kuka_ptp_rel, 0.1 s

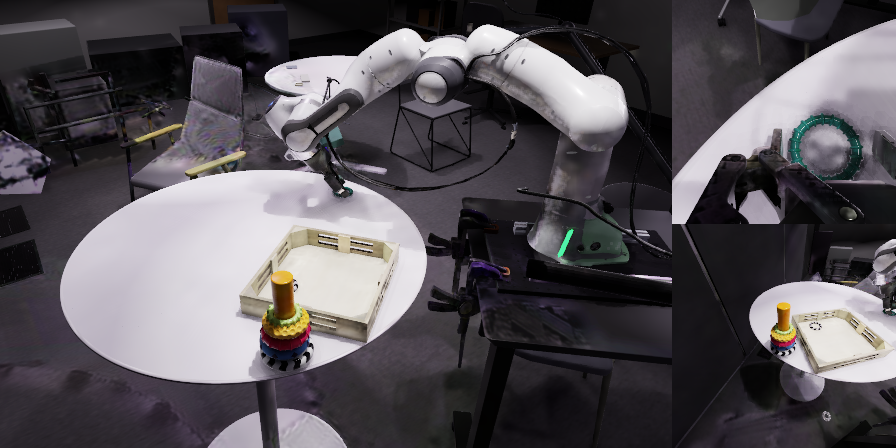R joints -15 67 -8 -61 -12 96 -30, 554 -297 15, -58 -15 -80, -26 97 0, 78. Camera 405 1069 741, 11 -84 -53, -99 -13 0

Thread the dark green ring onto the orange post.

PTP_REL {A1 -0.03, A2 0.09, A3 0.02, A4 0.12, A5 -0.02, A6 -0.04, A7 -0.01}
GRIP(78.2)
